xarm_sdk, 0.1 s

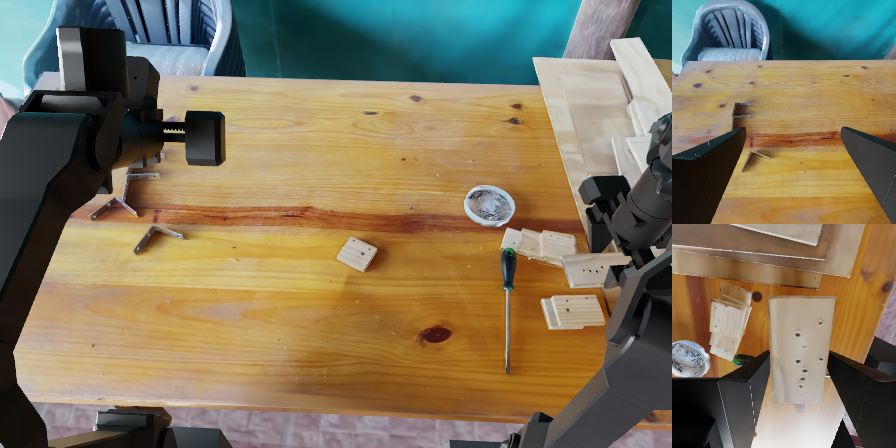R 277 -365 138, 0 0 -100, -99 -10 0, 46. L 357 233 286, 76 1 -64, 0 -100 -1, 86. Camera -115 -11 739, 60 3 -80, 5 -100 0
right.set_servo_cartesian([277.2, -365.4, 138.4, -180.0, 0.0, -84.2])
right.set_gripper_position(456)
left.set_servo_cartesian([357.1, 232.6, 285.9, -178.9, -49.9, -0.7])
left.set_gripper_position(850)

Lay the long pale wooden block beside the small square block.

right.set_servo_cartesian([306.8, -338.3, 132.5, -180.0, 0.0, -78.7])
right.set_gripper_position(394)
left.set_servo_cartesian([357.1, 232.5, 286.1, -178.9, -49.9, -0.7])
